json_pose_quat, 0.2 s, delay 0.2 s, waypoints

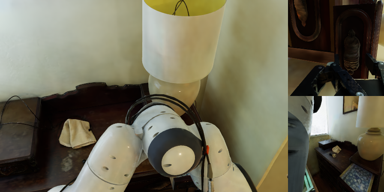R 191 -427 45, 94 2 -34, 34 0 94, 52. Camera -265 -119 1018, 72 -14 -68, -18 -98 0
{"arm": {"position": [0.191, -0.427, 0.045], "rotation": [0.400, 0.574, 0.585, 0.411], "gripper": 0.052}}

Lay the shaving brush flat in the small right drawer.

{"arm": {"position": [0.167, -0.392, 0.105], "rotation": [0.296, 0.599, 0.637, 0.384]}}
